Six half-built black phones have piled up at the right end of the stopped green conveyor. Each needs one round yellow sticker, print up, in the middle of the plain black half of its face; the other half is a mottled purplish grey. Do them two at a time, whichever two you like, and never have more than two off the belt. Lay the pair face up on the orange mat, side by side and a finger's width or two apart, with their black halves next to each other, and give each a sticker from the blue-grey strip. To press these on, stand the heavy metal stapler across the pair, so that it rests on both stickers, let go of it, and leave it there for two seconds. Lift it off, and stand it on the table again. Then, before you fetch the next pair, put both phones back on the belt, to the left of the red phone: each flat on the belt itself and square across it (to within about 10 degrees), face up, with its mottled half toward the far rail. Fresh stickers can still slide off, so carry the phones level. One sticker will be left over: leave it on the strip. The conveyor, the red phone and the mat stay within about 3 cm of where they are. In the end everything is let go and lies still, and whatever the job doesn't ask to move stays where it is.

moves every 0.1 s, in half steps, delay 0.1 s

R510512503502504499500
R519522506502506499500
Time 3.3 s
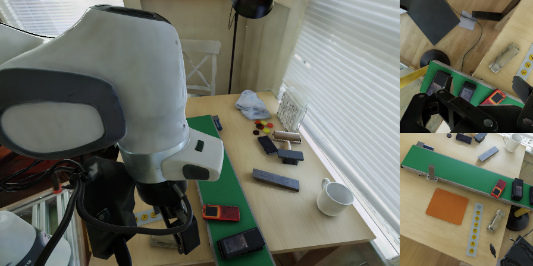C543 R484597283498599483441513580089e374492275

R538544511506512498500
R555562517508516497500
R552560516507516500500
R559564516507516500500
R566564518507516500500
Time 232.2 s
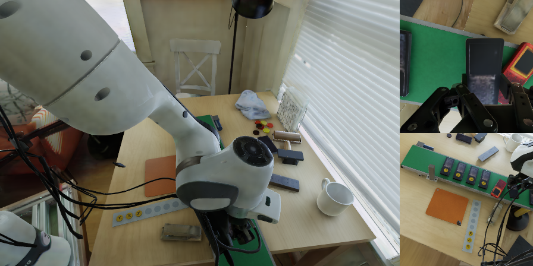C543 R517650306496600501453497588051e434505295

R459500555496464495490
R455500563498462494490
R453498567498460494490
R458498564498462494490
R454498566498460494490
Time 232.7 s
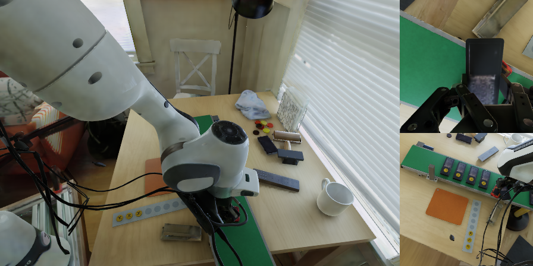C543 R507650319496600500434497575051e430503297

R454498569498460494490
R458498564500462493490
R457498567500460493490
R456498568500460493490
R460498564500462493490
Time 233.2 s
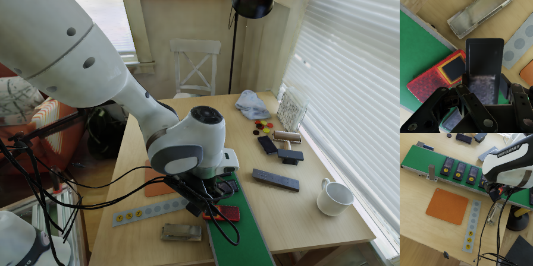C543 R498650332496600499418497557051e426501300

R458498568500462493490
R458498571500460493490
R460500567500462493490
R460500570501460494490
R456500572501460494490
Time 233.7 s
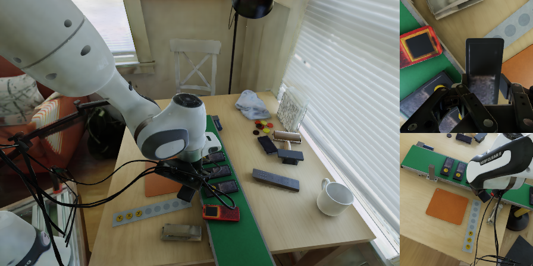C543 R488650344496600498407497536051e422500303

R461498569502462493490
R461506571502462493490
R459512573502460493490
R461516571502462493490
R461532571501460494490
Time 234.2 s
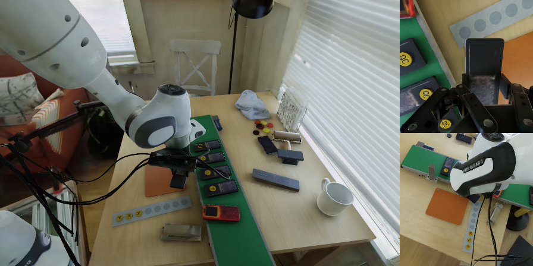C543 R478650357497600498401498513051e421500306

R464548572502458496490
R473554565502462496490
R482564556503466498490
R491564549503468498490
R498560544503472498490
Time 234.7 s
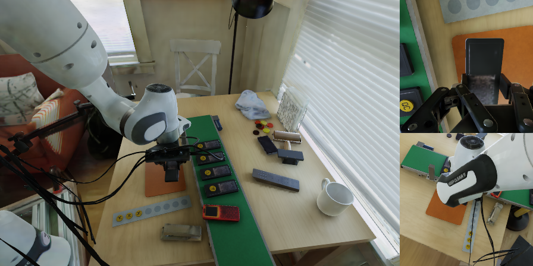C543 R470656365499600497400498490051e423502311

R506546538503480498490
R511544532503488498490
R516540525505494496490
R517540523504496495490
R517540520502496496490
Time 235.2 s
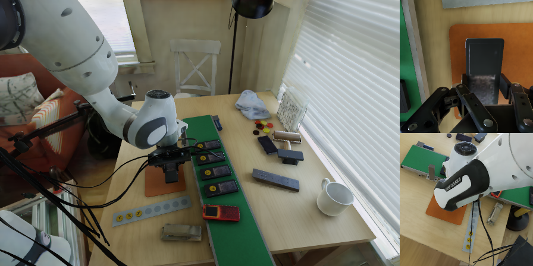C543 R469662368498600498402498483051e426505314

R517538513
R517534510
R516532505
R515530506
R514524509
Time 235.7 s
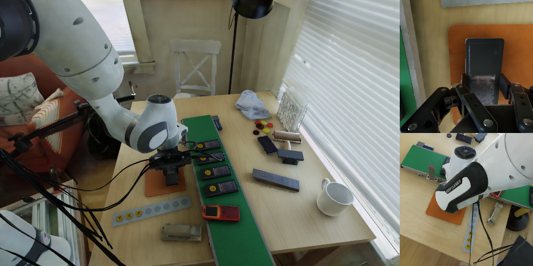C543 R469665367498600497402497482051e428507315

R514522512
R514518512
R515516514
R515516514
R515516514
R511516512
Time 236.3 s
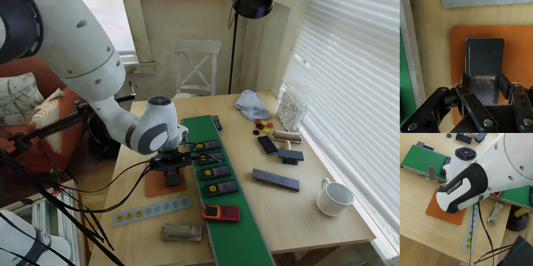C543 R469666367499600498402499481051e429508316

R507512510
R505508506
R502502503
hold
hold
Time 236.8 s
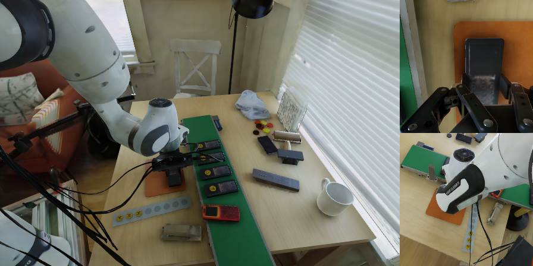C543 R471668368500600498402500481051e430510318

hold
hold
hold
hold
hold
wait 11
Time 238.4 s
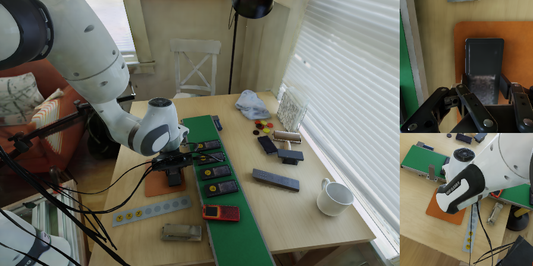C543 R470668368500600498402500482051e430509317

R500500500500500500514
R500500500500500500510
R500502500500500500510
hold
hold
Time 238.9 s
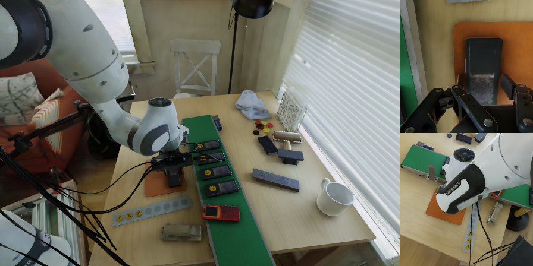C543 R470668368500600498402500481060e430509317

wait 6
R501490502
R501478502
R501458502
R500440500
R504426485500512503500
R507420470500522503500
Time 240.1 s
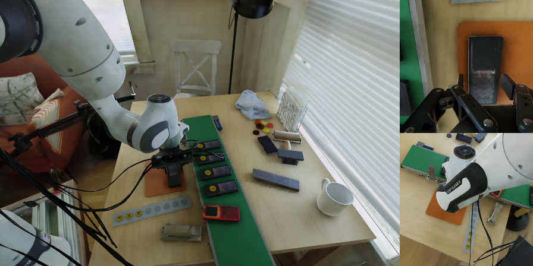C543 R472662369501600498402501482060e427506315

R520436446500532503528
R528454430500538503528
R524474435501536504526
R529486429501534504516
R532494426501534504506
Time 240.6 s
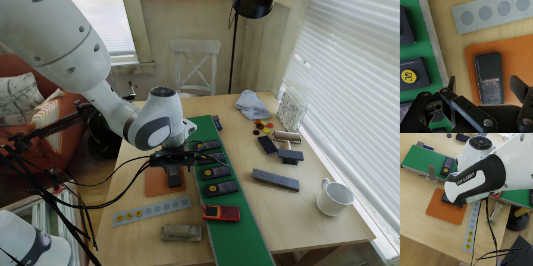C543 R478654357501600498400501502089e423501307

R539494421501534504500
R528494444502526503500
R530494446502526503500
R532494442502528503500
R539494431501532502500
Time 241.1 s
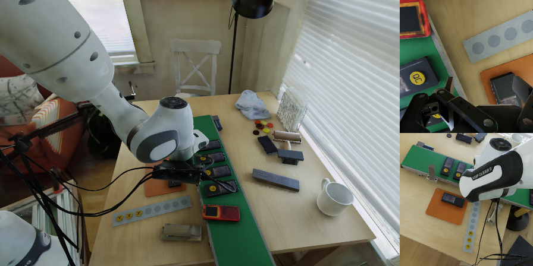C543 R485655344500600497402501519089e424501303

R530494446501526502500
R531494445503526500500
R536494444504528502500
R543494433504532502500
R535494449504526502500
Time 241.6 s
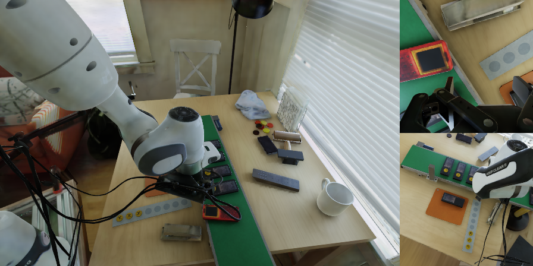C543 R492654331500600497407501536089e426501300

R541494447503526500500
R542494446504528502500
R551496438504532502500
R542498452502526503500
R544500448502526503500
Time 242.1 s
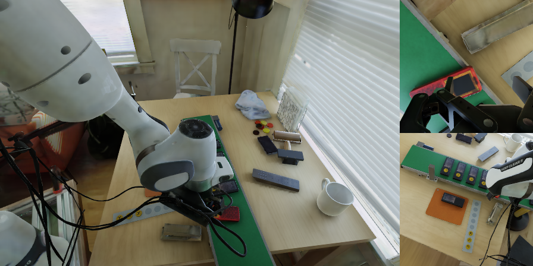C543 R500653318501600498414502551089e427501297

R545504447502528503500
R552506439502532503500
R543508453504526505500
R545510449504526505500
R550512446504528505500
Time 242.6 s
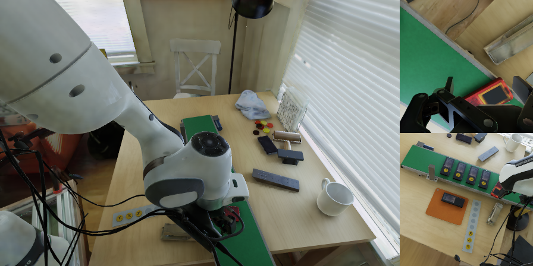C543 R506652307501600498423502564089e429502293

R555512437504532505500
R547514453504526505500
R548514450504526505500
R551514448504528505500
R556514438504532505500
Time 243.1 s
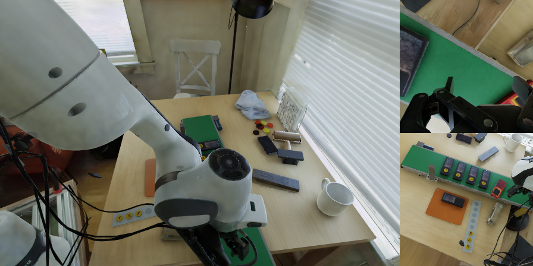C543 R513652295501600498435502576089e432503291

R547512453504524505500
R549514449502526503500
R552514446504528505500
R558514437504532505500
R550514453504524505500
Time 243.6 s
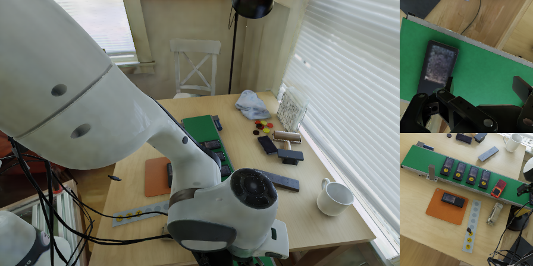C543 R521652282500600497449502586089e436506288

R550516453505526504500
R546518458505528504500
R546516458505530504500
R541516467504524502500
R535524477504522502500
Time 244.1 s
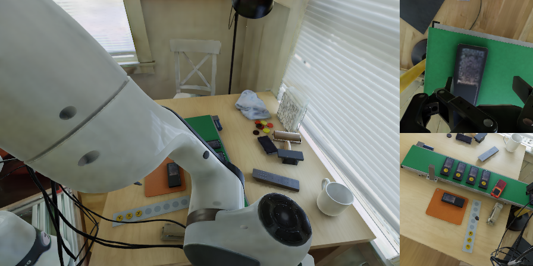C543 R527652272500600498463502593089e440509286

R529530486505520504500
R524534489505520504500
R524532492505516504500
R522530493505514504500
R516528501504510502500
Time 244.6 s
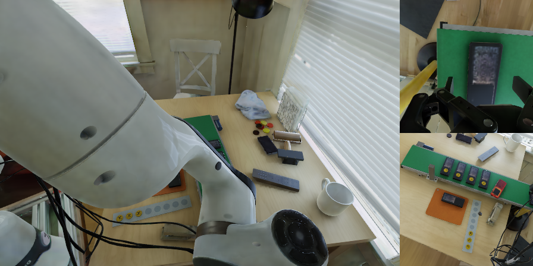C543 R530655268499600498473502596089e443512285

R509526508504506502500
R504526515504504502500
R504524515
R506520515
R507518517
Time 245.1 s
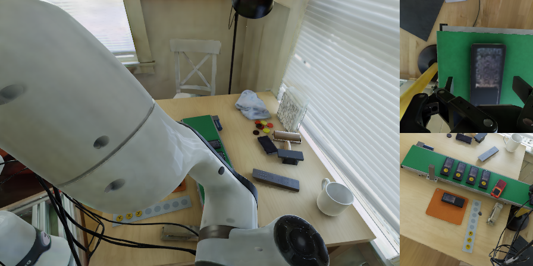C543 R529657268498600498475502597089e445513285

R509516516
R509514516
R509514516
R510514513
R510510507
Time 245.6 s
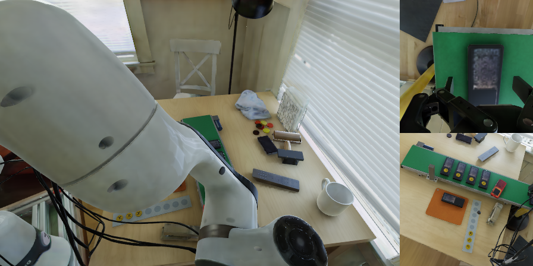C543 R529658269498600499477501597089e445514286

R510506503
R507502500
hold
hold
hold
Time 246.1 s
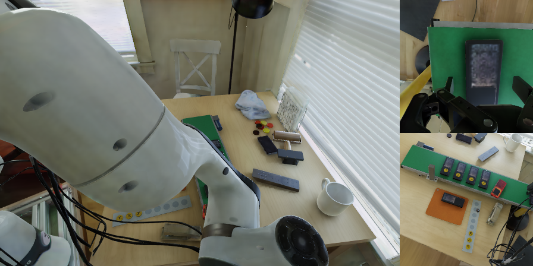C543 R531659270498600499476500597089e446515286

hold
R496498498
hold
hold
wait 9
R498498501500500500460
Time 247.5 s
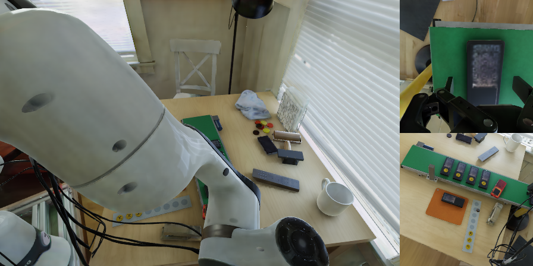C543 R530659269498600499476500597089e446515286

R498498501500500500460
R498498501500500500460
R498498501500500500460
R500498503500500500466
R501498502500500500476
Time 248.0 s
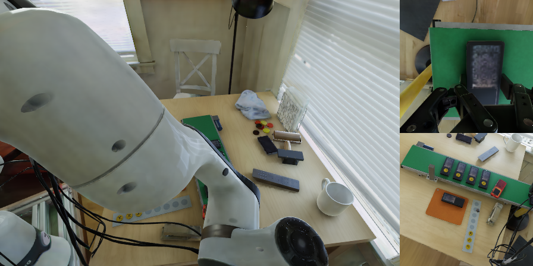C543 R530659269498600499476500597051e446514286

R501498502500500500480
R501498502500500500480
R501500502500500500480
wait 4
R500488500
R500476500
R499458498
R496444498
R483450510500510503490
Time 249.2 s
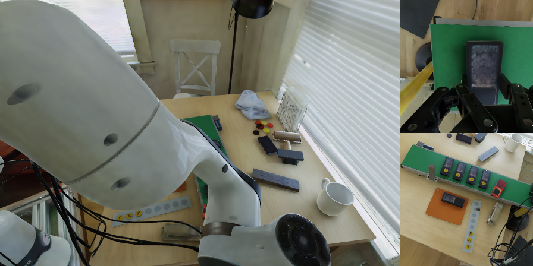C543 R532655270500600500476500597051e444513286

R470460520499522506490
R450478540499534506490
R436490558498540504490
R440496554498536504490
R440496557497536502490
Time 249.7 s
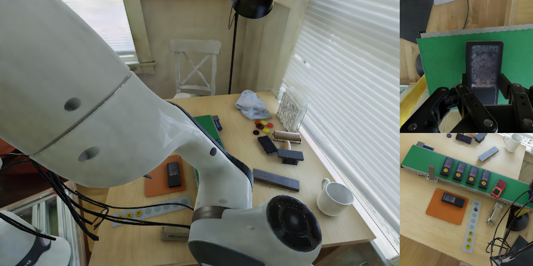C543 R525651278498600501491499600051e439508288

R440494557496536501490
R438494561497538500490
R434492566497538500490
R433492567497538500490
R434492566497540500490
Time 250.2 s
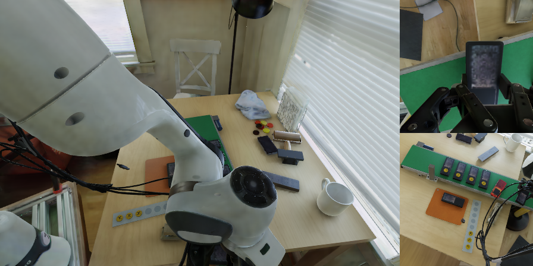C543 R514651291497600501511499599051e433504293

R434492566497540500490
R436492565496540498490
R436490565496538498490
R436490565496538498490
R438490564496538498490
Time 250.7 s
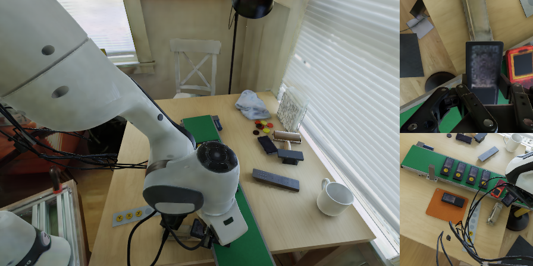C543 R501651306497600502533499594051e426500297

R439490562496538498490
R439492562496538498490
R441492561496538498490
R442492563498536497490
R442492563498536497490
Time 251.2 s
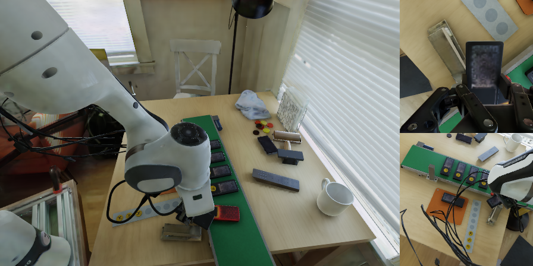C543 R489651320497600502553500585051e419498299

R443492564498538497490
R443492567497538500490
R444492569497538500490
R442492570499538498490
R444492572498536497490
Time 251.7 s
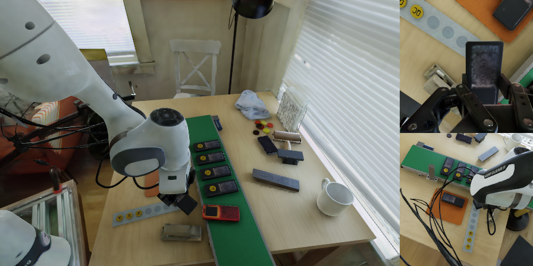C543 R477651334497600502570500571051e414496302

R442492573498536497490
R442492573498538497490
R443494574499538498490
R445500573499538498490
R445506573499538498490
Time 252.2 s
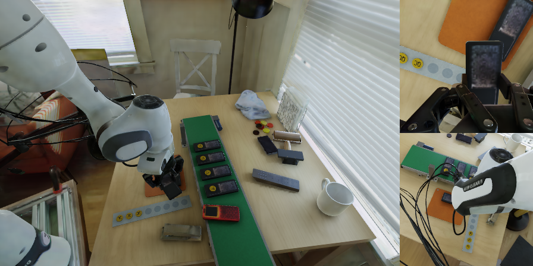C543 R465651348498600502584501555051e410495304

R445510573499538498490
R464510552499528498490
R466524552499528498490
R468540554497532500490
R466550555497536500490
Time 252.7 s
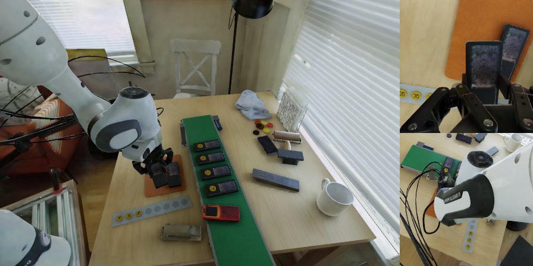C543 R456652358499600503592500539051e408496308

R468560554497536500490
R478560548497534500490
R489558543497530500490
R499544533497522500490
R506542525497516500490
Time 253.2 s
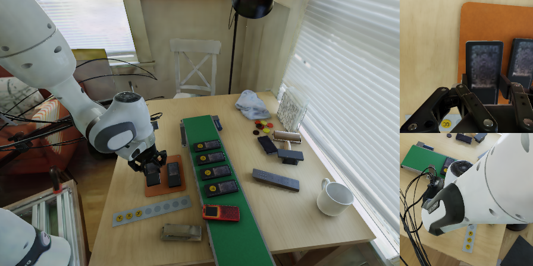C543 R449660364499600502597500524051e410499316

R510538520497510500490
R509536518500508500490
R509536518500508500490
R510534513500506500490
R512530506
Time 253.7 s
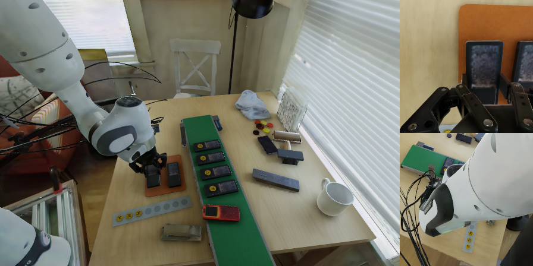C543 R449664365500600502598500521051e412502321

R511528502
R511524502
R511520504
R509516506
R509514508
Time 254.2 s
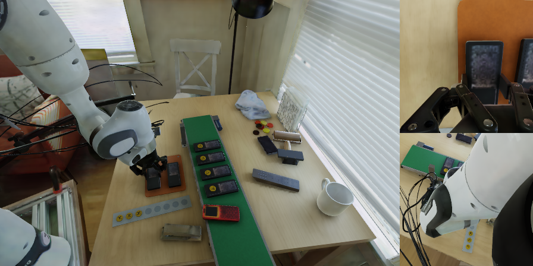C543 R449666364500600502598500520051e413503323

R509512508
R509512508
R509512508
R509512508
R508510507
R506506505
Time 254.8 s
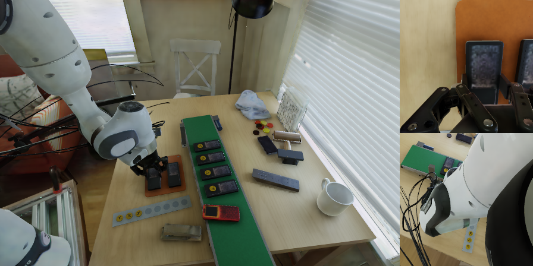C543 R450667365500600502598500519051e414504324

R504502502
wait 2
R499496498
R499496498
R499496498
R499496498
R499496498
R499496498
R499496498
R499496498
R499496498
R499496498
R499496498
R499496498
R498498497
R498498497
R496500495
R498500497
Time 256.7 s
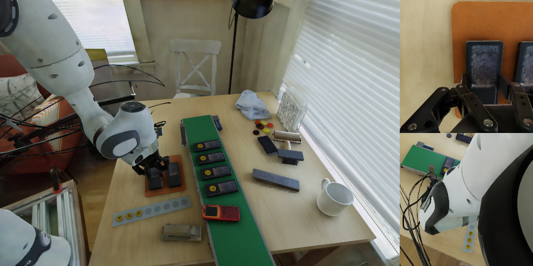C543 R451668365500600502598500519051e415505324

hold
hold
hold
hold
R500500500500500500514
R500500500500500500510
